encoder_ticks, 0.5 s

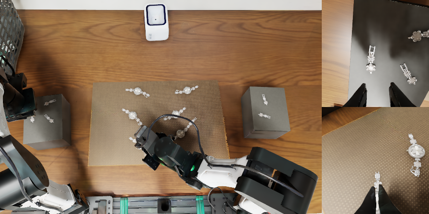R joints 60 92 22 36 4 3, 195 66 54, 48 68 -56, 82 -58 1, 3. L joints 28 96 80 -74 1 12, 263 387 147, 0 -1 -100, 28 -96 1, 22. Camera -8 32 903, 36 -4 -93, -3 -100 3
2731,3094,2300,2457,2099,2083,3,2361,3142,2957,1202,2057,2185,22

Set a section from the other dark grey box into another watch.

2730,3112,2281,2468,2088,2075,2,2361,3142,2957,1202,2057,2185,23
